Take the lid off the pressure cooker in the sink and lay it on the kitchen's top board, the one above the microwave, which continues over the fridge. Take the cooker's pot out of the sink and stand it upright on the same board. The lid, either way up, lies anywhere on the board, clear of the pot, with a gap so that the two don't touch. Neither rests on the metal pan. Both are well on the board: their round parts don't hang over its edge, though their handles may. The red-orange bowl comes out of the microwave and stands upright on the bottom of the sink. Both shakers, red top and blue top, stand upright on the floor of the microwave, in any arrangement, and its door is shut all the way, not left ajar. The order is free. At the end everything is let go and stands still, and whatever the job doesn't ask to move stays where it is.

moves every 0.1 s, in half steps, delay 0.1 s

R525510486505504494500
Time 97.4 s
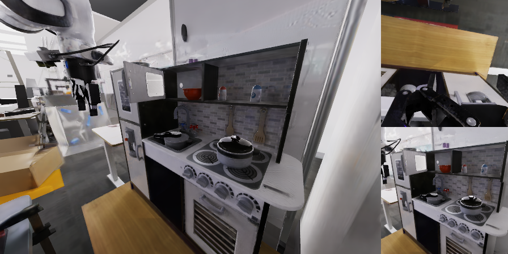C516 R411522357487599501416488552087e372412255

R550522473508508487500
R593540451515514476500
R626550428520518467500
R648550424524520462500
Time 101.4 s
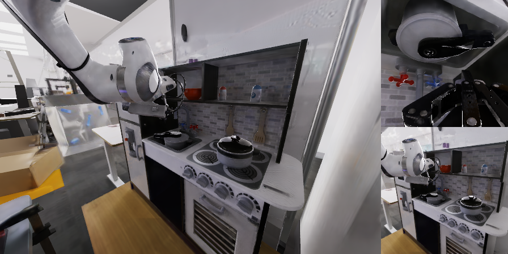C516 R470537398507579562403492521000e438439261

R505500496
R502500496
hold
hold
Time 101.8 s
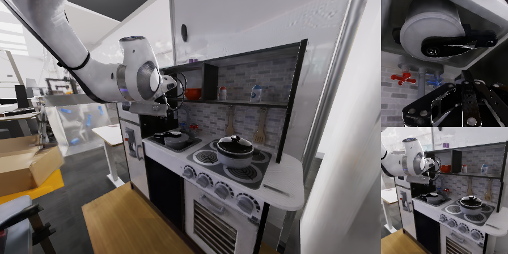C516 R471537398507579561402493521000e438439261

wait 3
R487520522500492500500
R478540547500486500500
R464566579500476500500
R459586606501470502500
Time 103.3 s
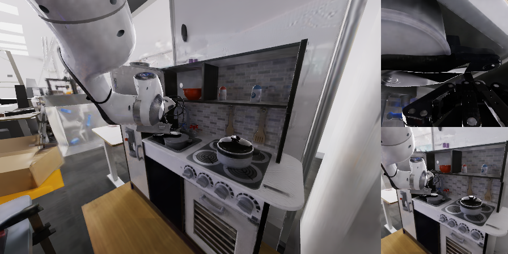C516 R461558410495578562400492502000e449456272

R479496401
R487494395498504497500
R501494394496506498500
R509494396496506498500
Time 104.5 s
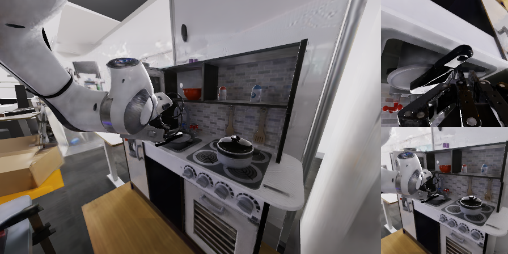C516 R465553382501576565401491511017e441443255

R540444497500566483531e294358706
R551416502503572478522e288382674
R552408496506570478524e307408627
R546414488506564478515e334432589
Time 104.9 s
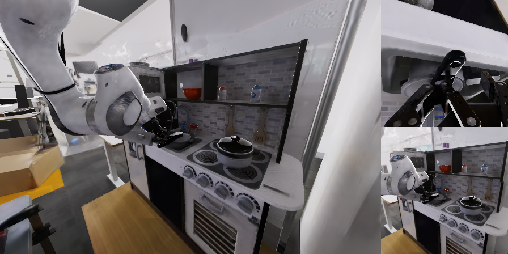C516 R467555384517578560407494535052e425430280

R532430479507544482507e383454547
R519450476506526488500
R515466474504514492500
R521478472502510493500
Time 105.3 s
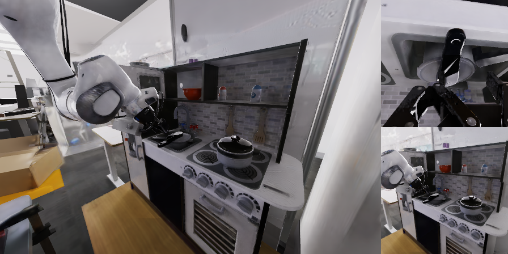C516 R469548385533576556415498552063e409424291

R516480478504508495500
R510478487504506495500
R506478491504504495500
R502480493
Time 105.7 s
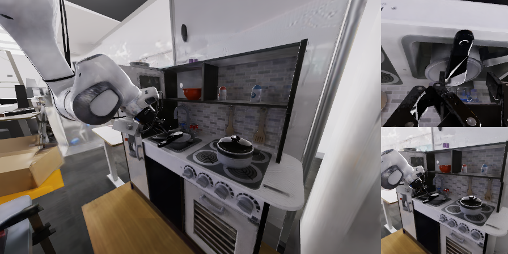C516 R472548383535576555416499555063e408424291

R501484494
R499490496
R500496497
hold
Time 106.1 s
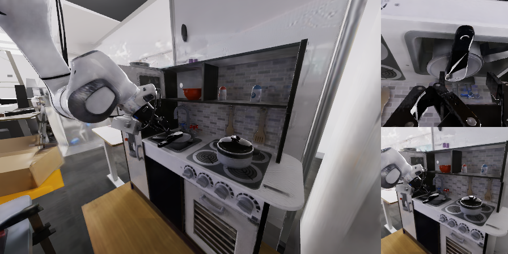C516 R472545382538574555417500556063e406423290

R500504500
R501504502
R501504502
R502504503
R502504503
R502504503
R502504503
R502504503
R502504503
R502504503
R502502503
R502500503
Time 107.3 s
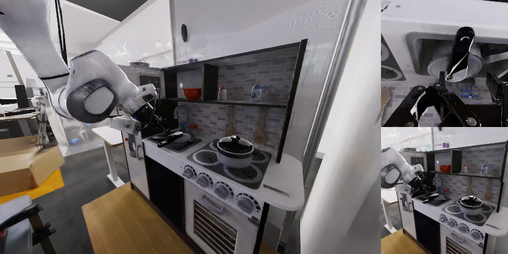C516 R472545381537575555417500556063e406422290

R502498503
R502498503
hold
hold
hold
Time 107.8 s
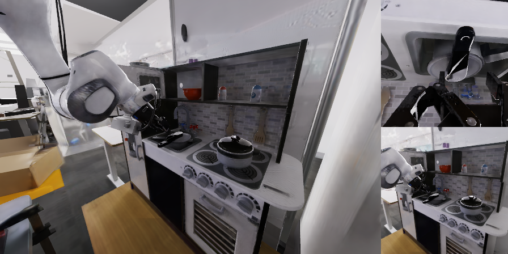C516 R472545382538574555417500556063e406423291

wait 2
R516522518500502500500
R530544537500506500500
R539558548500506500500
R539566556
R536562551
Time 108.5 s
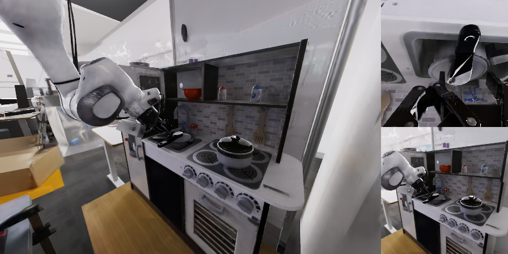C516 R475550385538575554418500558063e409426295

R534554542
R526534528
R517518520
R508504511
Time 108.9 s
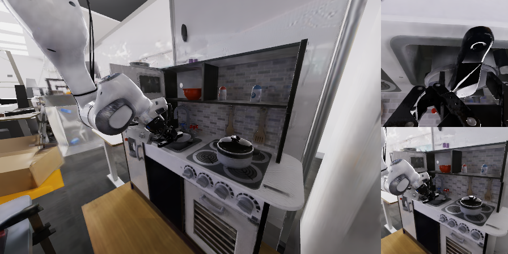C516 R479558390538575554418500558063e414433301

R505498506
R500496503500502500460
R500498500500502500460
R498498501500502500460
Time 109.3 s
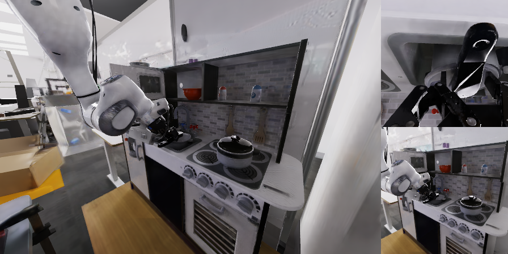C516 R480558392539574555419500558054e415434302

R497502500500502500460
R490478490498500501460
R487454482498500501460
R488454481498500501460
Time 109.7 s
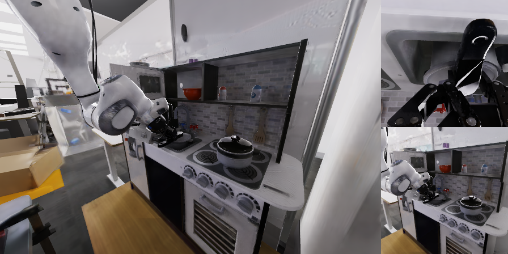C516 R480557392540574555419500559040e414434303

R488460481
R487472480
R488484481
R490490483
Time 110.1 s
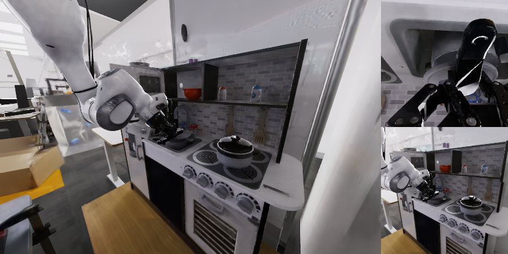C516 R480553392540573555419500559040e412431301

R489490486
R493490488
R496490491
R498492494
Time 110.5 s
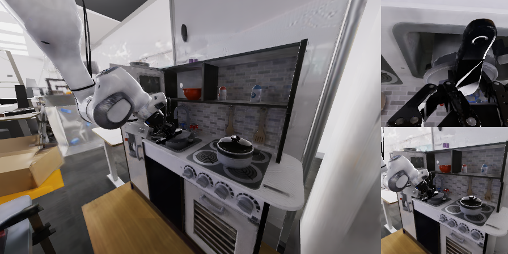C516 R479552391539574554419500558040e411430300

R499496498
R500500500
R500504503
R498504504
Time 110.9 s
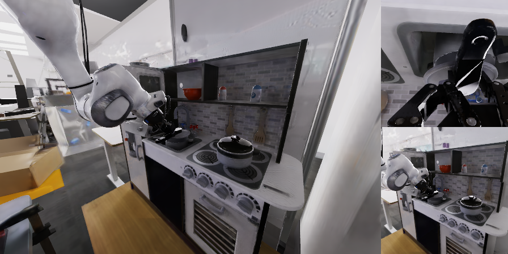C516 R479551389539575554419501559040e411429299

R499504506
R499502506
R499502506
R501502504
R502502503
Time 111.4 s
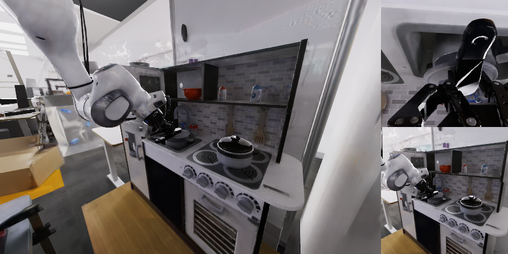C516 R478551389539575554419500558040e411429298

R502502503
R502502503
R502502503
R502502503
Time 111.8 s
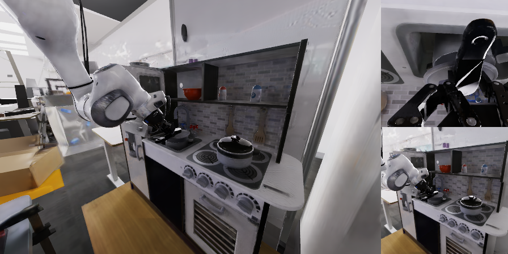C516 R478551389539575554419500559040e411429298

R502502503
R502502503
R504500505
R504500505
R504498505
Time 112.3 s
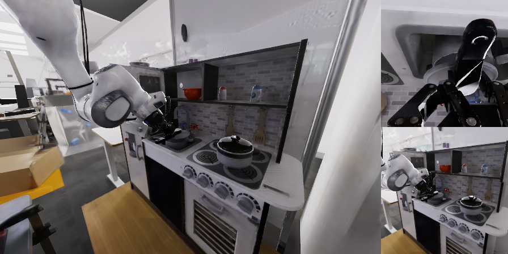C516 R478552390539575554419500559040e411429299

hold
hold
hold
hold
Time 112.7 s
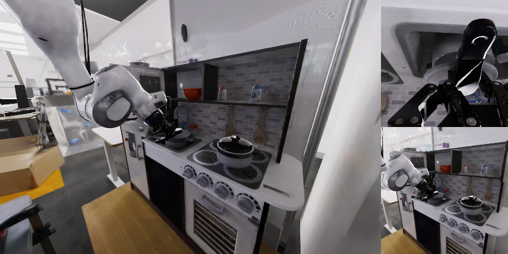C516 R479552390539575554419500559040e411429298

hold
R491472492500502500490
R484444482500504503490
R471396464498506504490
R456358448496508508490
R442328433494510509490
R434314425494510509490
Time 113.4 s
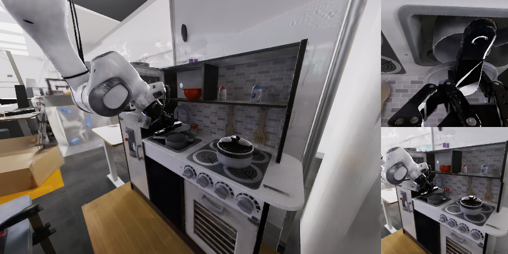C516 R479543390540574554420499560040e407425294

R431312427494510509490
R428318437494510509490
R431324454494508509490
R439328468496508508490
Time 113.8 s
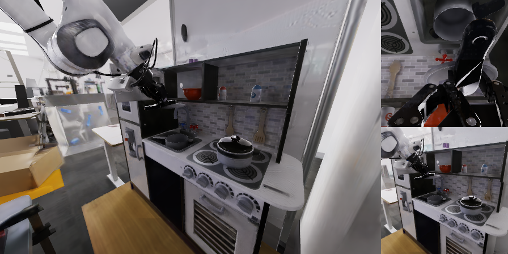C516 R473515385540575552422497563040e389413275

R446330485496506505490
R454330502498506504490
R460330517498506504490
R465332524498504504490
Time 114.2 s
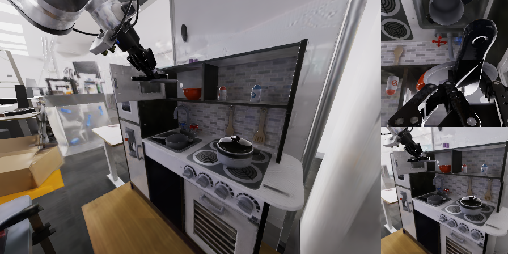C516 R465485385540576551424497565040e374411261

R478346551496504505490
R487360577
R506408618495502504490
R523452650
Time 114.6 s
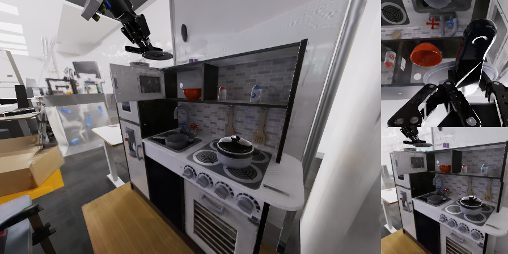C516 R461460392541576551425496566040e372412260

R541504674496498505490
R552536686496496508490
R554546672496496508490
R552544656498498507490
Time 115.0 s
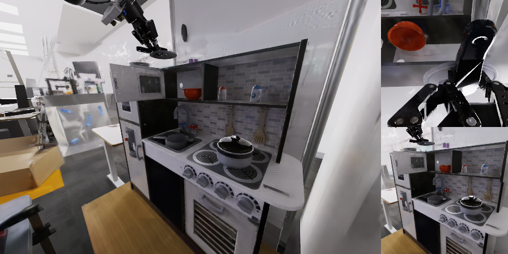C516 R464458414540576551424497565040e383413275

R539534618
R525528586
R513524558
R507524540
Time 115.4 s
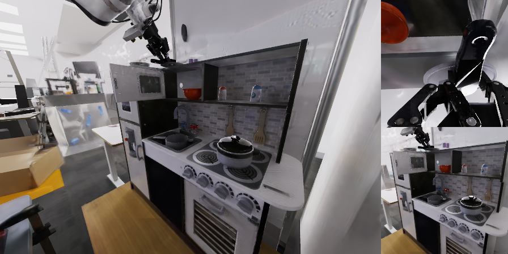C516 R471465430539577551424496564040e396419289

R500516523
R495508514
R490502507
R488500504
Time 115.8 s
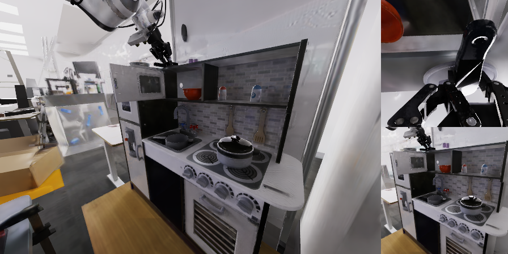C516 R473468434539577551424496564040e399421293

R487500502
R487502502
R490502503
R494502502
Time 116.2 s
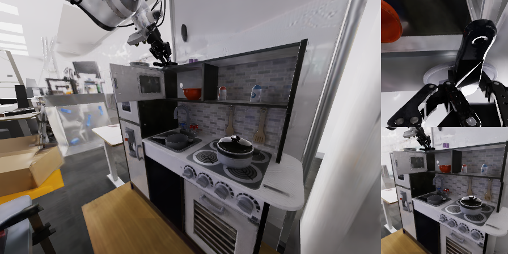C516 R472467434538577551424496564040e399421293

hold
R504502499
R504502499
hold
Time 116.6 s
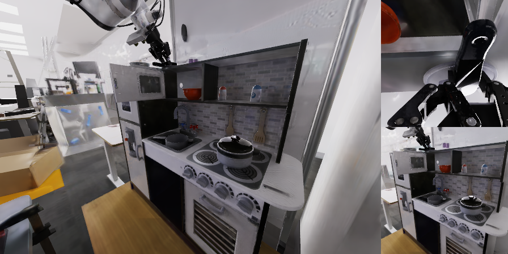C516 R471467435538578550424496565040e399421293

hold
hold
hold
R499502498500498500521
R499500498500498500521
